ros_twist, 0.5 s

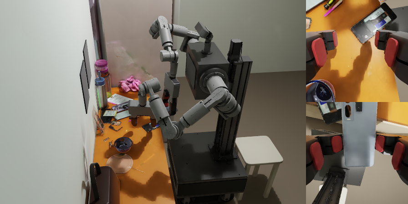R 210 -95 43, 8 -1 -100, 19 -98 3, 59. L 400 69 74, -5 -45 -89, -98 20 -5, 106. Camera 493 1561 1273, -8 -82 -56, -99 10 0

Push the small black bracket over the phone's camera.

right_twist: {linear: {x: 0.022, y: 0.046, z: 0.002}, angular: {x: -0.01, y: 0.02, z: 0.15}}
right_gripper: {position: 0.048}
left_twist: {linear: {x: 0.000, y: 0.000, z: 0.000}, angular: {x: 0.00, y: 0.00, z: 0.00}}
left_gripper: {position: 0.106}
